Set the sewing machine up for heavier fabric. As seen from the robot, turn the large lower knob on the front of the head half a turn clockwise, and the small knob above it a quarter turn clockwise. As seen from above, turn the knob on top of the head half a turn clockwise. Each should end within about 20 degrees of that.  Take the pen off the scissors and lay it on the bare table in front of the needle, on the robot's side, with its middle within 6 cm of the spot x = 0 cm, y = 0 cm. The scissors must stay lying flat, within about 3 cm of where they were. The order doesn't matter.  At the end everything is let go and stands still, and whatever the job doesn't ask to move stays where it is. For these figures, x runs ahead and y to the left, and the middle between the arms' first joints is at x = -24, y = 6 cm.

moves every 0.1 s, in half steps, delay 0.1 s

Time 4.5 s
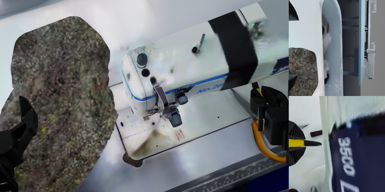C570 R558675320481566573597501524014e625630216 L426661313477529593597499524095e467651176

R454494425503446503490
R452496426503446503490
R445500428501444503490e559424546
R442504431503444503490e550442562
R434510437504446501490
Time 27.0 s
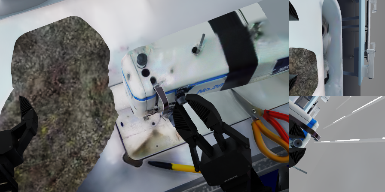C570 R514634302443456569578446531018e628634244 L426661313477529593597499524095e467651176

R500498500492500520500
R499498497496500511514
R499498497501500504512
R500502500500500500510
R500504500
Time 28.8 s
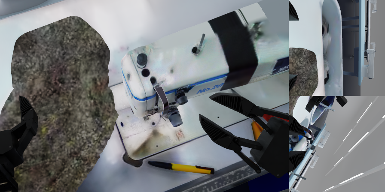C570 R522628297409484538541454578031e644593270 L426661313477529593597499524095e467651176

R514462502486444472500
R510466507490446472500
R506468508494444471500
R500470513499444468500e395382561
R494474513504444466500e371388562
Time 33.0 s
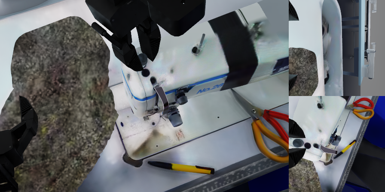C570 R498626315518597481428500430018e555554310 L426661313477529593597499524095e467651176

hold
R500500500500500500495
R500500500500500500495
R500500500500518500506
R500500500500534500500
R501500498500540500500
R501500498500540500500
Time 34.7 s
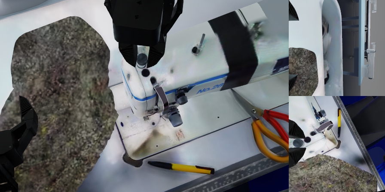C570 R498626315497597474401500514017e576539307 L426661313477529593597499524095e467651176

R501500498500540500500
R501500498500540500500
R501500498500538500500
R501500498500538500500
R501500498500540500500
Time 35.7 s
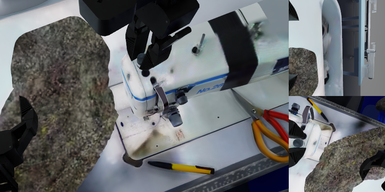C570 R498626315480597483437501578017e582530300 L426661313477529593597499524095e467651176

R501500498500538500500
R500500500500538500500
R500500500500538500500
R501500498501540498500
R500500500501540498500
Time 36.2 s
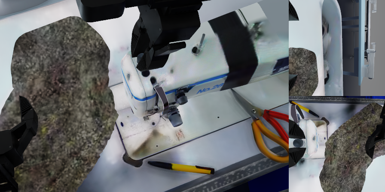C570 R498627315475597492470500595017e581527297 L426661313477529593597499524095e467651176

R500500500500538500500
R500500500500538500500
R500500500498538499500
R500500500498540499500
R500500500500540500500
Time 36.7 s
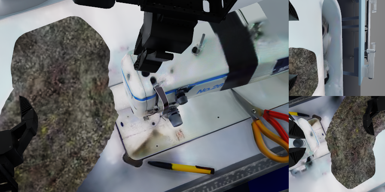C570 R498627315474597501506500600017e578525295 L426661313477529593597499524095e467651176

R500500500500538500500
R500500500500538500500e495494494
R500500500500540500500e499496496
R500500500500540500500
R500500500500540500500
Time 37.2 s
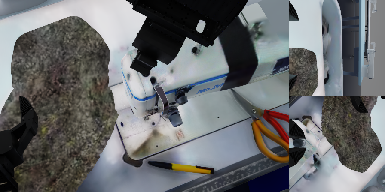C570 R498627315477597511542500591017e576522293 L426661313477529593597499524095e467651176

R500500500500540500500
R500500500500538500500e504500501
R500500500500538500500e512508510
R500500500499522502500
hold
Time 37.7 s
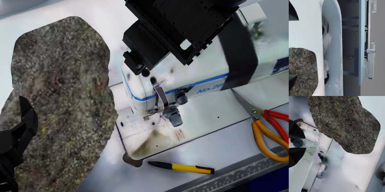C570 R498627315482597518570500571017e575521291 L426661313477529593597499524095e467651176

hold
hold
hold
R500498500500502500524
R500498500500502500524
R500498500500500500519e514516517
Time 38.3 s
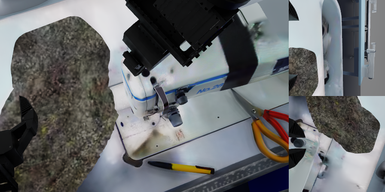C570 R498626315482597518572500570027e577522292 L426661313477529593597499524095e467651176

R500500500500500500508e518520522
R502478492497500501513
R507450492500500500511
R508436494502500501518
R503446484499498510514
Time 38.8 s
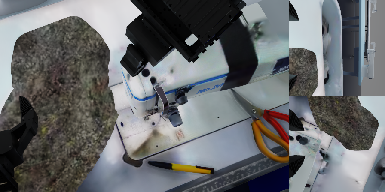C570 R500620315483596520571497570049e583531299 L426661313477529593597499524095e467651176

R498466485495502503509e522766603
R500484494e496724580
R506498502490506499500e499666550
R509496511489508501500e510582516
R508496509494504500500
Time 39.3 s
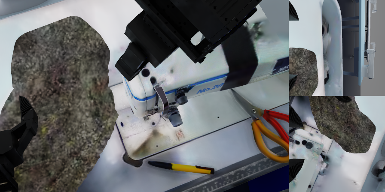C570 R499615312481596520570500571060e590566316 L426661313477529593597499524095e467651176

R510496509
R512498510
R508498507
R505498504
R504498501
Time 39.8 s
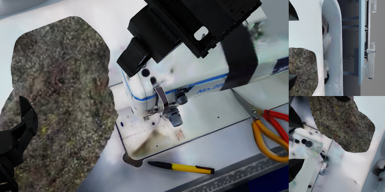C570 R499615313481596520571500570060e590569316 L426661313477529593597499524095e467651176

hold
hold
hold
hold
hold
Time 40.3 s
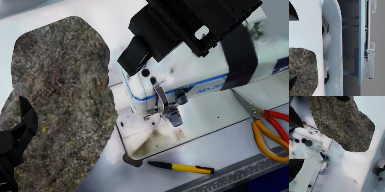C570 R500615313481596520571500570060e591569316 L426661313477529593597499524095e467651176

hold
hold
hold
hold
hold
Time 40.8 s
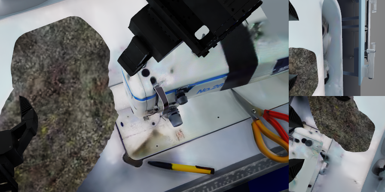C570 R500615313481596520571500570060e591569316 L426661313477529593597499524095e467651176

hold
hold
hold
hold
hold
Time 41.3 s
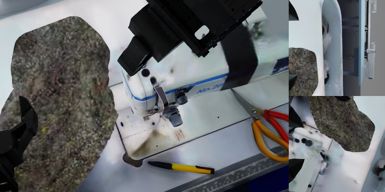C570 R500615313481596520571500570060e591569316 L426661313477529593597499524095e467651176

done
